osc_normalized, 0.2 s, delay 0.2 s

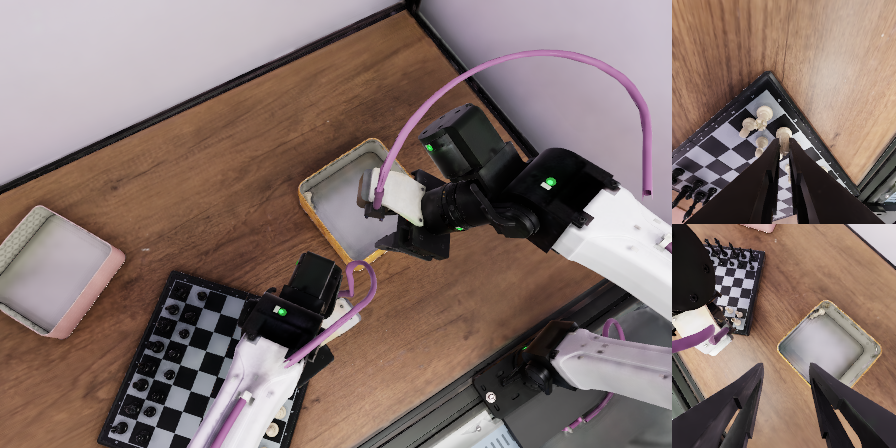R 284 -180 187, 36 44 -82, 78 -63 0, 46. L 219 6 53, 0 0 -100, -99 -11 0, 8. Camera 152 -9 750, 29 -19 -94, -52 -86 2

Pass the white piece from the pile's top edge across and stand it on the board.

[0.071, 0.005, -0.041, 0.034, 0.059, -0.084, -0.10, 0.005, -0.001, 0.013, -0.003, -0.013, 0.000, 0.50]
